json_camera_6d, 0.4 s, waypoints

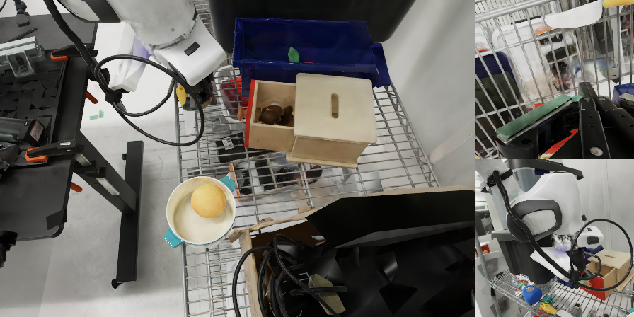R -55 -117 607, 20 33 92, 9 -94 32, 0. Camera 584, 0 -45 -89
{"arm": {"position": [-0.055, -0.117, 0.607], "rotation": [-0.975, -0.021, 0.219, 0.092, -0.944, 0.317], "gripper": 0.000}}

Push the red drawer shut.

{"arm": {"position": [0.003, -0.096, 0.635], "rotation": [-0.972, -0.016, 0.236, 0.087, -0.951, 0.296], "gripper": 0.000}}
